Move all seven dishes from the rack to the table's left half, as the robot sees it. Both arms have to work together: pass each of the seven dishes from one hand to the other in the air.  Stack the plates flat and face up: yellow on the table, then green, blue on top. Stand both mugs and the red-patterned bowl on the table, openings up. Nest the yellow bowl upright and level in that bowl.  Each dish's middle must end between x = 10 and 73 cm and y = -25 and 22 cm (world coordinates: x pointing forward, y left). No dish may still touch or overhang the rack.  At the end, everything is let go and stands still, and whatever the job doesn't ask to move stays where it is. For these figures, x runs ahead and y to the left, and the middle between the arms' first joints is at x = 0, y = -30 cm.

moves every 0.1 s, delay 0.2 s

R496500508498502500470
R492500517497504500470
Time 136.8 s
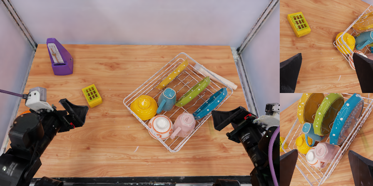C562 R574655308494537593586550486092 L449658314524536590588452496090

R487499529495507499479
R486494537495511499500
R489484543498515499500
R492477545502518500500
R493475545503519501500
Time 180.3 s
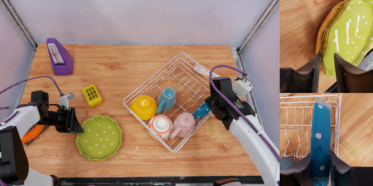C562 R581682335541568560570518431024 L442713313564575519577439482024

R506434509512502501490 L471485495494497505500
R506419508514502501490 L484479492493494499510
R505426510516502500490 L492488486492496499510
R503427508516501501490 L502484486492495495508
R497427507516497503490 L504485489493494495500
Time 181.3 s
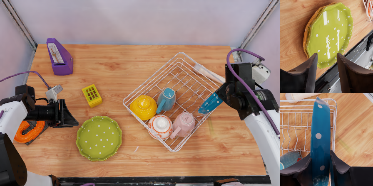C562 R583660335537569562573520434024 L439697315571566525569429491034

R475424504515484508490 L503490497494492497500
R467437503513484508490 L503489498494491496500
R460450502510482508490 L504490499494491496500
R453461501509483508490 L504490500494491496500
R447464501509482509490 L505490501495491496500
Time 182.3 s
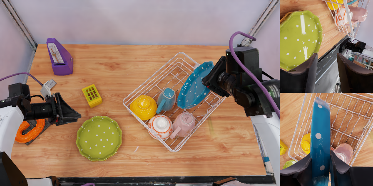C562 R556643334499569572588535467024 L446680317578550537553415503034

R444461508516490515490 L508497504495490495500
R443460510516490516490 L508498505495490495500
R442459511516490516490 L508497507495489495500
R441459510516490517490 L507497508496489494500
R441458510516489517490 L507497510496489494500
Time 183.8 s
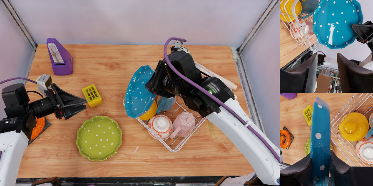C562 R510647333462565566587550501024 L456657320581523553520403512034

R469445504514496518490 L496513514498490502500
R471445504514496518490 L496514514498490502500
R472444504514496518490 L496514514498490502500
R472444504513496518490 L496515515499490502500
R472445503513496517490 L496515515499489502500
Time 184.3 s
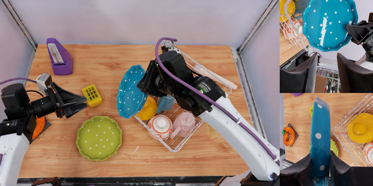C562 R504647333457563564585552505024 L457654321581520554516402513034

R474445503513497517490 L496516515499490503500
R477444502513497517490 L495516515499490504500
R480443503513498517490 L493517516499490505500
R482443504513499517490 L493518516499490505500
R482443504513499517490 L493518516499490505500
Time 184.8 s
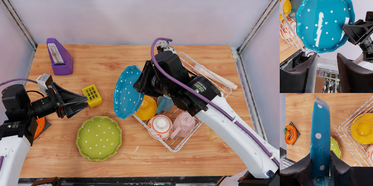C562 R502648332455563563585552507024 L458653320582518555513402513034

R482444504513499517490 L493518516499490505500
R483446504513499516490 L493518515498490505500
R487456503511499514490 L494515514498491504500
R492468503508499510490 L494511512499492504500
R498479502506500506490 L495508509499494503500
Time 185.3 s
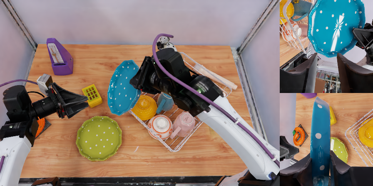C562 R497639333449555567579560511024 L457656322579520558515402514034

R501486500504500503490 L496505506499496502500
R503489499503500502490 L498503503
R503492499 L499502501
R502496500
hold
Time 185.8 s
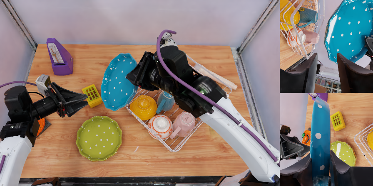C562 R497634333446549569576564515024 L456658324575523562517403515034

R500503502
R500504502
R500504502
R500504502
R500504502
R500504502
R500504502
R500504501
R500503501
R499503501
R499504501
R499504501
R499505501
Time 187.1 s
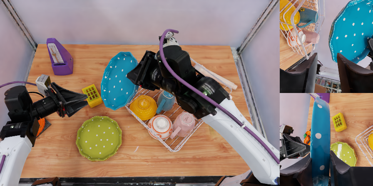C562 R497632333445548569575564516024 L456658324575522562516403515034

R500505501
R500504500
R500503500
R500502499
R500502500
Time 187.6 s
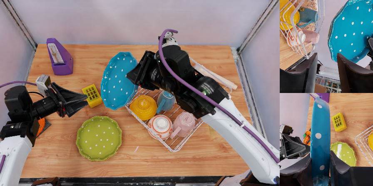C562 R496633333446548569576564515024 L456658324576522561516403515034

L508500502500501501500
L515500505500502501500
L525501508500503502500
L529501513
L530499517502498502500
L528497520504496501500
L524496520504494500500
L521495520504493500500
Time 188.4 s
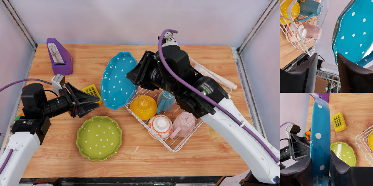C562 R496633333446548569576564515024 L469662324580526554520404517034

L512494517504493499500
L505493514504494499500
L500493512503494499500
L499493510503495499500
L499494509502496499465
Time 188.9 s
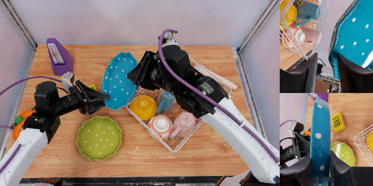C562 R497634334446549569576563515024 L474662327579526556521403516034

L500494508502496499465
L500495506502497499476
R497496499 L500497504502498500490
R497496499 L500498503502499500490
R497496498 L500498503502499500490
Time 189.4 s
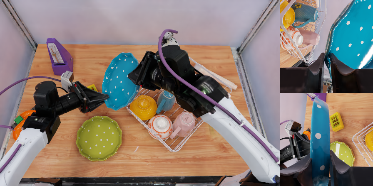C562 R498634334447550569577562514024 L474661328578525557519403516010

R498502497499500500540 L500491502504500499490
R499508496498499498540 L499483502507501498490
R501515495496499496540 L500477501509502497490
R505525493494499491514 L502470500512503496494
R512522489493499490510 L502468499512504496494
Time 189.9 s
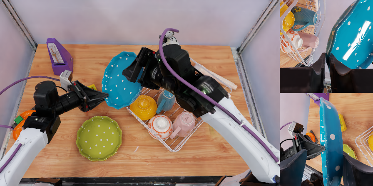C562 R496633335446547570575565514064 L473661330576524560519403515006

R519518485492499489505 L503466499513504496494
R531518482490500487518 L497476495512507500494
R543518480488501485517 L490486491511510504494
R550533485485503481513 L483497487509513508494
R553552492482506476500 L478504483507515511494
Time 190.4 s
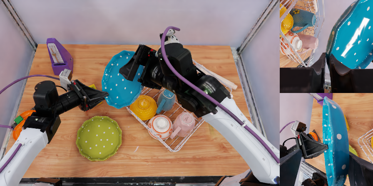C562 R497629333444546569573566516090 L473661330577523560520403512006

R545560495482505476500 L483499484507514509494
R542575496478505473500 L484496481507517508494
R534570494480503475500 L493484482509516503494
R537578497478504473500 L490486481508518503494
R532572495479503475500 L495481484508515499494
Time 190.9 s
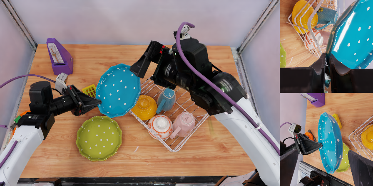C562 R507630334450552569577563508091 L464672327574539554539409512006

R530567494481502477500 L499476486507514496494
R529562491482502478500 L503473488507513493494
R534565495481503477500 L498477485507514495494
R541573500479505475500 L491484483506516498494
R540571499480505475500 L493481485506514497494
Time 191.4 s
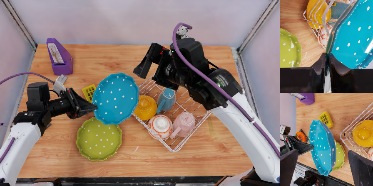C562 R509635336454558568581559504091 L461677325573546550548413509006

R535566494481504477500 L499477486505513493494
R536566492480504476500 L500480484505514494494
R542571495479505475500 L494485483504514497494
R540570494479505475500 L495482485504513495494
R538565491480504477500 L500478488504510492494
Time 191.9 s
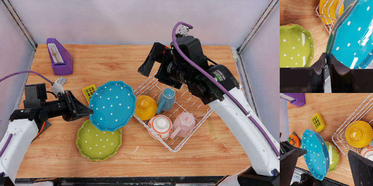C562 R513641340461563567584554498091 L456682322572554545558419505006

R540566490479505476500 L498482486503511494494
R544569492478505475500 L493488485503511497494
R543568492478505475500 L495486487502510496494
R539564489479504477500 L499483490502507493494
R540563487478504476500 L498486488502508495494
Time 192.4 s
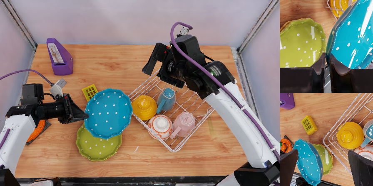C562 R518649346469569565587548490091 L451687319570560539565424499006

R544564489478505475500 L493491487502509498494
R543562488478505476500 L494489488501507497494
R546567490477506475500 L492495487501508499494
R545564488477506475500 L492496486501509500494
R542557485479505476500 L495493488500508498494
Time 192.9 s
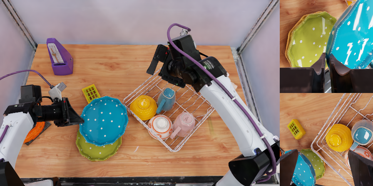C562 R522658349478576561590540483091 L446692316566567535573432494006

R542557484478505475500 L496495488500507498494
R541555482478505476500 L498493489500506497494
R541552481478505476500 L499492490500506497494
R541551479478505476500 L501492489499505496494
R539546476479504478500 L504489490498503493494
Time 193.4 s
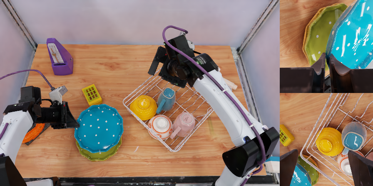C562 R525666354488581558592531476091 L441698314559575531581443485006

R538543474479504479500 L507488491498503492494
R536541473480504479500 L509488491497503492494
R536542473479504479500 L509490491497503492494
R535544473479505479500 L510490491497503493494
R535545472478505479500 L510490491497503493494
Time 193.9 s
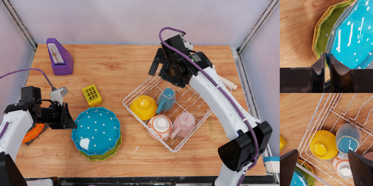C562 R527670355495583556593525472091 L438701314554579529584449481006

R534542471479504479500 L511489491497502492494
R534537470480503481500 L513488490497502490494
R533533470481502482500 L515487490497501489494
R533531470481502482500 L516486490497501488494
R533531469481502483500 L516486490496501488494
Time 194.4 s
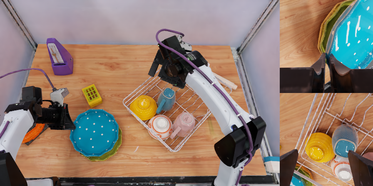C562 R528674356499585553593520469091 L437702314551581528586453480006

R533531469481502483500 L516485490496501488494
R530531469482501484500 L516485490496501488494
R525526470483500486500 L516485492497501488494
R521520472485500489500 L515485493498501488494
R517516474487499491500 L515485496499501488494
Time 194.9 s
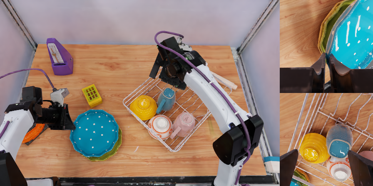C562 R532677354507587549593512466091 L437702313551582527586452481006

R513511478489499494500 L513486499500501489494
R510507483492500496500 L512488501502501491494
R506502488495500498500 L509491502502500493494
R503500493 L506494501502500495494
R501499496 L504496501501500497494
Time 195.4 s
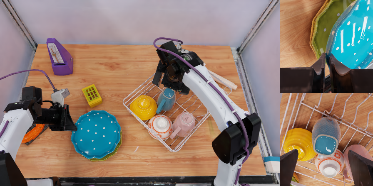C562 R536681349513591540594501466091 L440700311558578525582446481006

R499498499 L501498501
R499498501
R498498501
R498498501
R498498501
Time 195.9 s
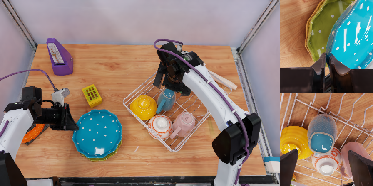C562 R536682348514591538594500466091 L441699311560576525580443480006

R498497502
R498497502
R498497502
R498497502
R498497502
R498497502
R498506502 L500508499497500501494
R498514503 L499515498494500501494
R498526503 L499525498493500502494
R498531504 L499534497492500502494
R497529506501500502500 L499537497493500502494
R496525508502499502500 L499538496494500502494
R496515508502499503500 L499536494495500502494
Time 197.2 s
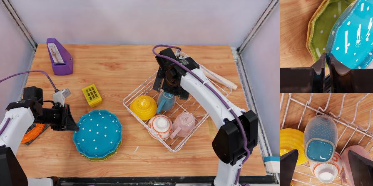C562 R537692347515592537594498466091 L441703312560576523580442482006

R496509506 L500535493495500502494
R497505504 L497532493496500505494
R498504502 L494529493496501507494
R499504500499500501460 L491526493496501509494
R499504499499500500460 L489526492496501510494
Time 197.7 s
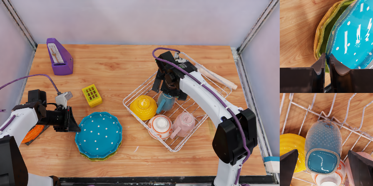C562 R536694350513591539594501466091 L441709313560577523580443483006

R500505499499500500460 L490526490495501510520
R500504499499500500460 L491525489495501509520
R500504499499500500460 L493524488495501508518
R500504499499500500460 L491524487494502509500
R499498500 L486516489494502509500
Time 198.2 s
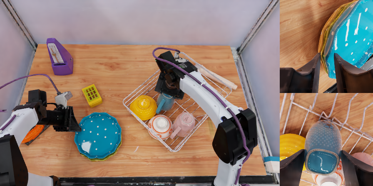C562 R536694350513591539594501466065 L440710314558578524581444483025

R499492501501500501490 L480508491494502509500
R500482503 L479495493494502505500
R501472504503500501490 L478485495495502502500
R501457503503500503490 L490481494494502498508
R500444505505500505490 L504482492493503494508
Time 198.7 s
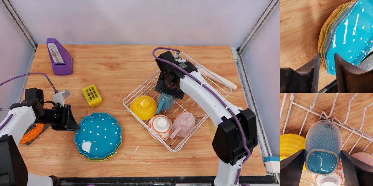C562 R536694349513591538594501466065 L437705316559576525581443485025

R496438504507498513490 L515484491492503492507
R493440500507496519490 L520485493493502492500
R489447493507494525490 L521486496493501492500
R485446491509493528490 L524485498493500492500
R480448489511492531490 L524483501494500492500
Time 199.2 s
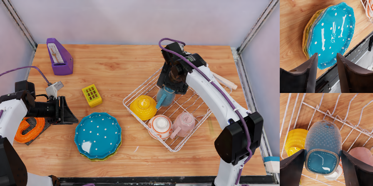C562 R536683350501592539593513466065 L441692317571566525570430487033

R475452491512492532490 L524483503495499492500
R472456495513491534490 L525483504496498492500
R470457497513491535490 L525483505496497492500
R469456498514491536490 L525483508497497492500
R469453498515492537490 L525482513499496492500
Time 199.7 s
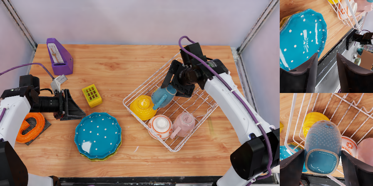C562 R533676344471587540586542472065 L452680318582552524555417492033

R468450497515492537490 L525482516500495492500
R468447497516491538490 L525482518501495492500
R468445497516491538490 L525481519501494492500
R469444496516491538490 L526483520501493491500
R471443494516490538490 L526484521500492490500
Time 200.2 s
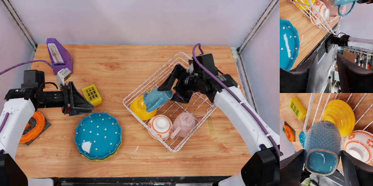C562 R527674340443571542568569477065 L462666321589536526539408495033

R472442493516490538490 L527485521499491489500
R473440491517490538490 L527482524500491488500
R475440491517490537490 L526481525501490488500
R479441493517490530490 L519488524502490492500
R482440494517491527490 L516490524503490493500
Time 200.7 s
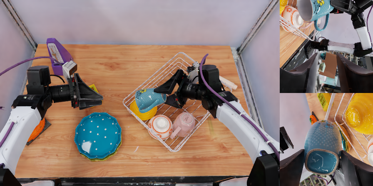C562 R521672336422546542541589480065 L472654324594519528520402499033

R485441494517492525490 L514492523503489494500
R486446492516492523490 L514494522503489494500
R488451491515492521490 L513498521503489495500
R489452492515493518490 L511500522503488497500
R490455493514493516490 L509503523503487498500
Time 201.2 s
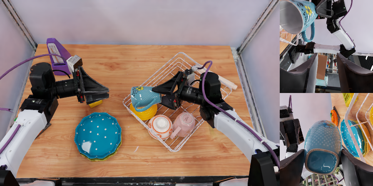C562 R518667335413525542521597485065 L478646326596508527508400501033

R491460493512494514490 L508505524503487498500
R492464494511494513490 L508507524503487498500
R492469494510495512490 L508508525503486498500
R492472494510495511490 L508510525502486498500
R492473494509495509490 L507512525502486499500
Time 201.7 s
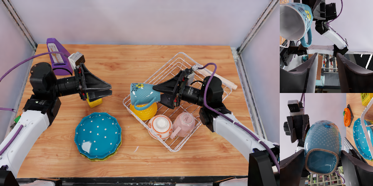C562 R517662334410512542509599491065 L480641325596502526502400500033

R493473495509495508490 L504515526502486500500
R493473495509496506490 L503517526501486501500
R493475495509496505490 L503519526501486501500
R493478495508496505490 L503520525501486502500
R494479496507496504490 L503520525501486502500
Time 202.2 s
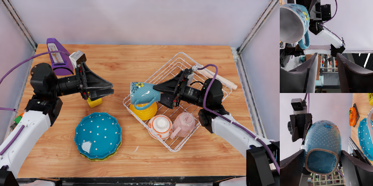C562 R516660334409507541504600493065 L481639325596500527500400500033

R495483497506497503490 L502518524501487502500
R498487500505499502490 L500513523502488502500
R499490503504501501490 L498506519504489501500
R500492504503501501490 L498500514504491501500
R500494504 L498499510503494501500
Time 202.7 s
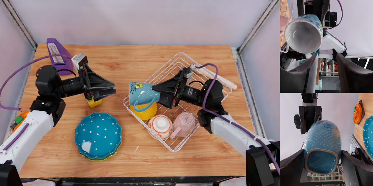C562 R515657332407502537501600497065 L482644329595502533501400501033

R500496503 L499498507502496500500
R500499503 L499498503
R501502502 L500498501
R500502501
R500502501
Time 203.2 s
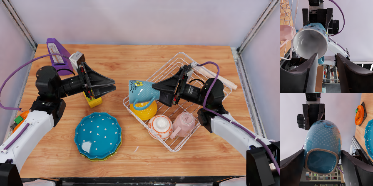C562 R515655332407500537500600500065 L481644332592501538502400498033

R500502501
R500502501
R500502501
R500502501
R500502501
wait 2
L507501499498499499500
L515502497497499498500
L525504497496499498500
L530504499496497498500
